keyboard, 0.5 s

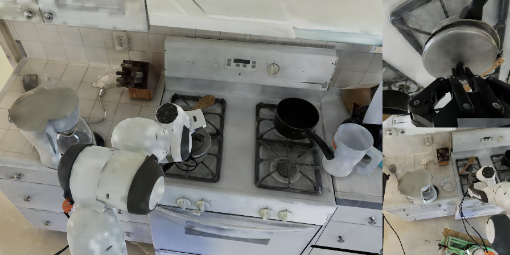R 15 1075 795, 23 88 41, -87 0 50, 22. Camera 1201, 1 79 61, 100 -1 0

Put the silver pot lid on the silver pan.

> x22
